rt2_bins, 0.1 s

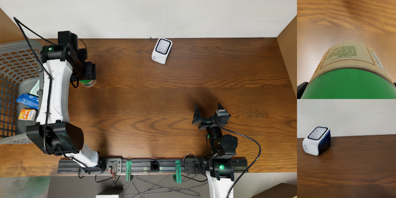R 242 -236 181, 99 9 -7, 9 -100 -3, 97. L 370 294 222, 22 5 -98, 12 -99 -2, 68. Camera 19 18 871, 35 0 -94, -1 -100 0

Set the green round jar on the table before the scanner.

0 128 128 128 128 128 128 0 130 123 119 127 132 124 92
